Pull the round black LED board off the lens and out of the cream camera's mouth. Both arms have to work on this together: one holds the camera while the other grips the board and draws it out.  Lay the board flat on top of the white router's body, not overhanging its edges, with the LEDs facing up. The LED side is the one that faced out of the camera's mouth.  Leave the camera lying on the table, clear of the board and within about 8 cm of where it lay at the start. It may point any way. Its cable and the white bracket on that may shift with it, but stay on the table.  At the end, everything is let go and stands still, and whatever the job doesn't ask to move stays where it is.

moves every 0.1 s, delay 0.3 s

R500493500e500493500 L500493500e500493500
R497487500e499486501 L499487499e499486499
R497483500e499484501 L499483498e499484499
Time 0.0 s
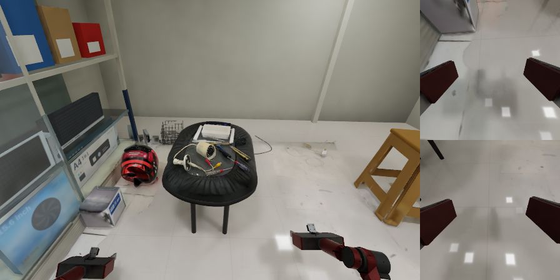C530 R606697389498567574600500503092e613660257 L395710368497568573600503501092e392663235 E500530

R497484500e498481500 L499485498e500481498
R497483500e498480500 L499483499e500480499
R497483500e499482501 L499483499e499482499
R498483500e499483501 L499483499e499483499
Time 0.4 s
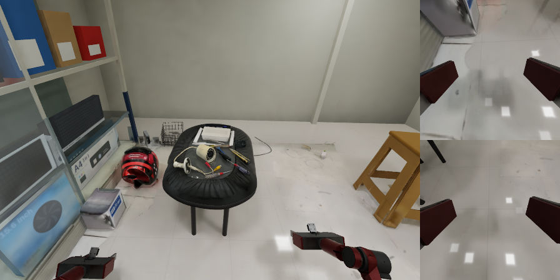C530 R606696389498567574600500502092e613661257 L395710368497568573600503501092e392663235 E500530

R497483500e498483501 L499483498e500482499
R497484500e499482500 L499483498e499482498
R497484500e499482500 L499484498e499482499
R497483500e499483501 L499484499e500482499
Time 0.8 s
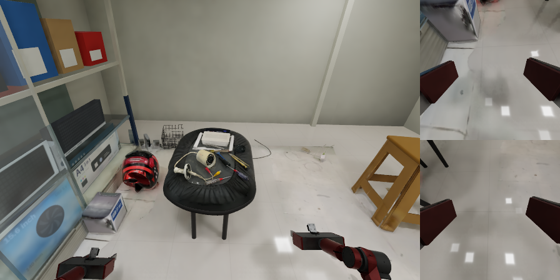C530 R606696390498567574600500502092e613660257 L395710368497568573600503501092e392663235 E500530

R497483500e499483500 L499483499e500482499
R497484499e498483500 L499483498e499482499
R497483499e498483500 L499483499e499482499
R497483500e499482501 L499483499e499482499
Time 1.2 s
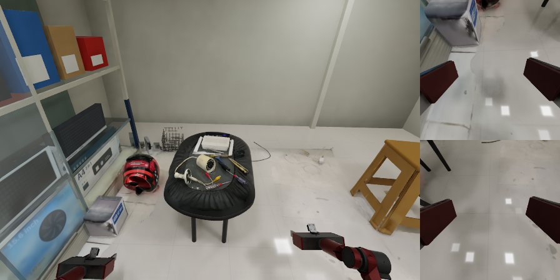C530 R606696390498567574600500502092e613660257 L395710368497568573600503501092e392663235 E500530

R497484500e499482501 L499484499e500482499
R497484500e499483501 L499484499e500483499
R497483500e499483501 L499483498e499483498
R497483500e498482501 L499483498e499482498
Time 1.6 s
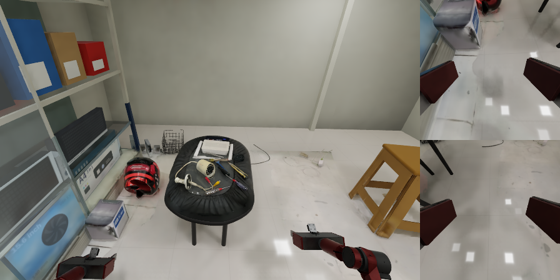C530 R606696390498567574600500502092e613660257 L395710368497568573600503501092e392663235 E500530

R497483500e498482501 L499483499e499482499
R497484500e499482501 L499483499e499482499
R497484500e499482501 L499483499e500482499
R497483500e499483501 L499484498e500483498
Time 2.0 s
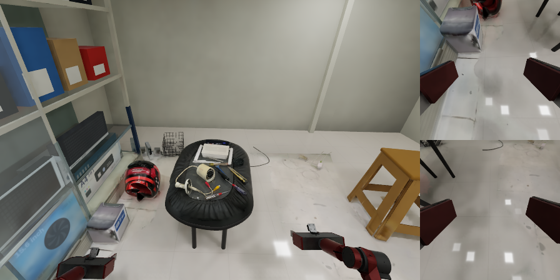C530 R606696390498567574600500502092e613660257 L395710368497568573600503501092e392663235 E500530

R497483500e498483501 L499484498e499483498
R497484500e498482500 L499483499e499482499
R497484499e499482500 L499483499e499482499
R497483499e499482500 L499483498e499482498
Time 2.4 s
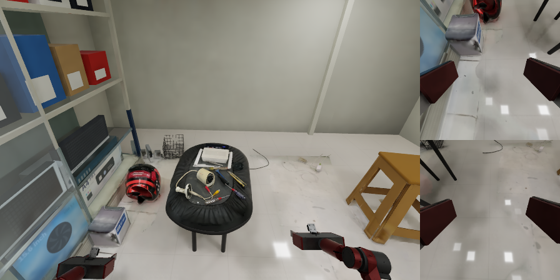C530 R606696389498567574600500502092e613660257 L395710368497568573600503501092e392663235 E500530

R497483500e499482501 L499484498e500482498
R497483500e499483501 L499483499e500483499
R497483500e498483501 L499483499e499483499
R497484500e498482501 L499484499e499482499
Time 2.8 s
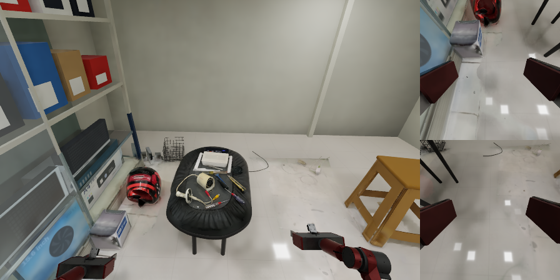C530 R606696389498567574600500502092e613660257 L395710368497568573600503501092e392663235 E500530

R497483500e499482501 L499483499e499482499
R497483500e499482501 L499483498e500482498
R497487500e498486501 L499486498e500486498
R497494500e498493501 L500493498e499493499
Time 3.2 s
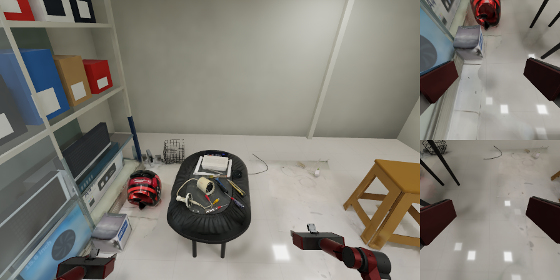C530 R606696390498567574600500502092e613661257 L395710368497568573600503501092e392664235 E500530

R497499500e499496500 L499500499e499496499
R497500500e499496500 Le500496499
R497500500e498496500 Le500496498
R497500500e498496500 Le500496498
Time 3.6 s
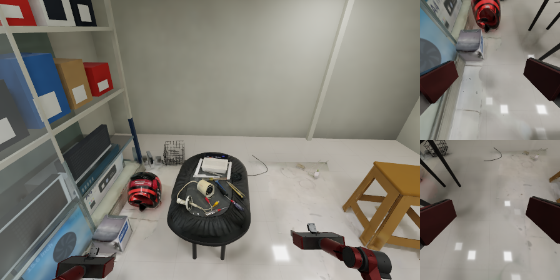C530 R606696389498567574600500503092e613660257 L395709368497568573600503501092e392663235 E499531

R497501500
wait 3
E400596
E400596
E447549
E489510
hold
